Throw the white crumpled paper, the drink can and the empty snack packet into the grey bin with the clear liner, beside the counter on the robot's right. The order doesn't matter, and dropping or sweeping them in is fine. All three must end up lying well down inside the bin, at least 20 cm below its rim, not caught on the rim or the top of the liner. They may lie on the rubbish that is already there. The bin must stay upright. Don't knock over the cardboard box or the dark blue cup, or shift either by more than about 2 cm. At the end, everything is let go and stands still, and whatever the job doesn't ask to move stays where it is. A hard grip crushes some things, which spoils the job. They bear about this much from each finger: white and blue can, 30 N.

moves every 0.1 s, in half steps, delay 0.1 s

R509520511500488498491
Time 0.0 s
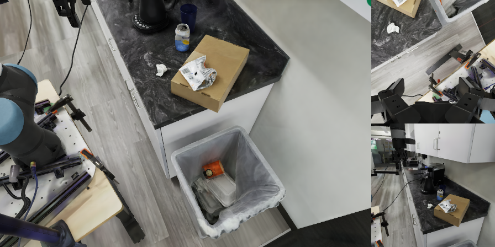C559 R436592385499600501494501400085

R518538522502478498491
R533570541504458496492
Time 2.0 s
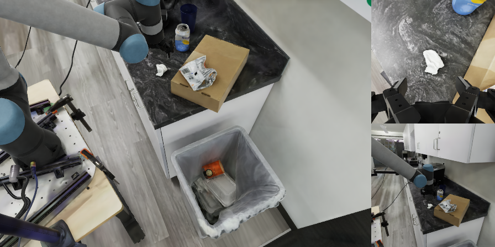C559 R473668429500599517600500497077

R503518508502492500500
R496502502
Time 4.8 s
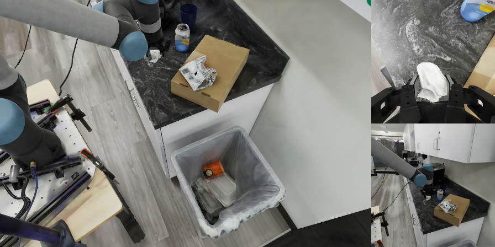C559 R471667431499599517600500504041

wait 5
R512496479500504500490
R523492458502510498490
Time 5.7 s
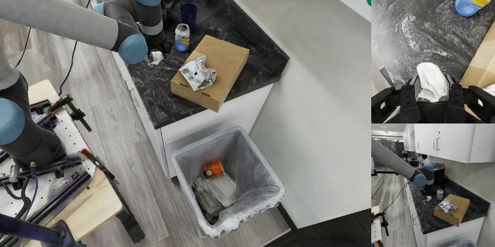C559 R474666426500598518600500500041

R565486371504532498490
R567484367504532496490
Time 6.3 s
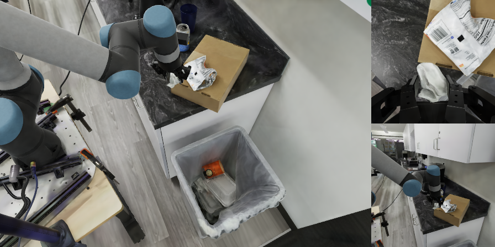C559 R493662391509597521595498470041

R580528374504536498490
R586536379506536498490
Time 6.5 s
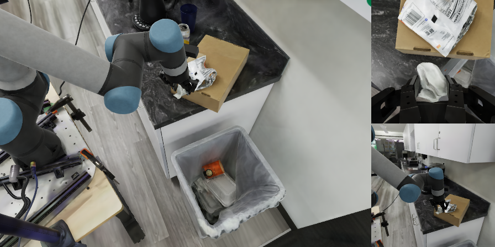C559 R500663379512597522591497459041

R590548385506536498490
R591556389506536498490
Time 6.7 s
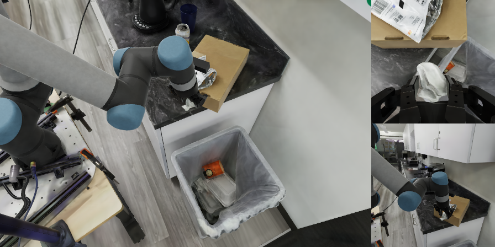C559 R508666368516596522586497449041

R591570395506536496490
R590576399506534496490
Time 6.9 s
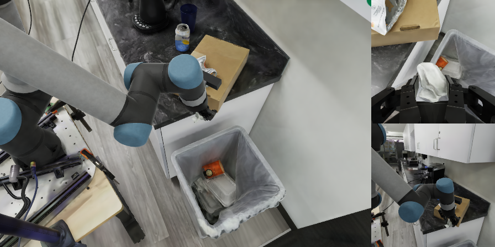C559 R516671359519596521580498440041

R592584405506534498490
R592588409504534498490
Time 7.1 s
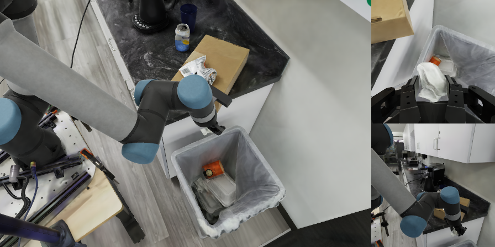C559 R524678349523595521573498432041

R587588415506532498490
R583584420504530498490
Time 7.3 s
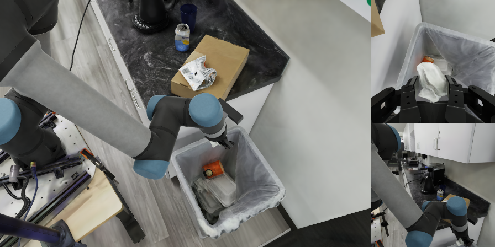C559 R533685341526595520565498424041

R565566437504524500490
R548552454502520500490
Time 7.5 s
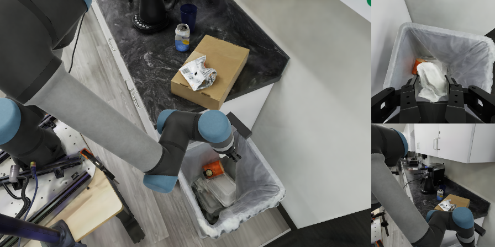C559 R540692334528594519558499419041

R522528478502510500540
R509514491502504500540
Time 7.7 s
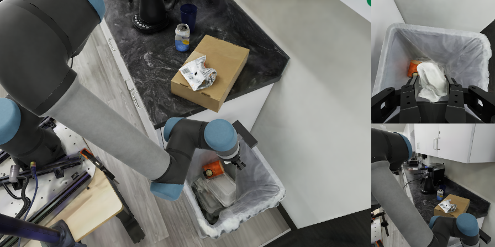C559 R544696330529594518554499416041

R498504500502500500540
R498504500500500500538
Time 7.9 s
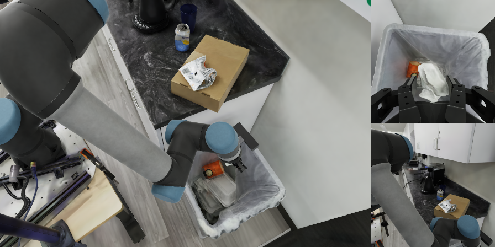C559 R545696330530594518553500415053

R498504500500500502526
R498504500500500502515
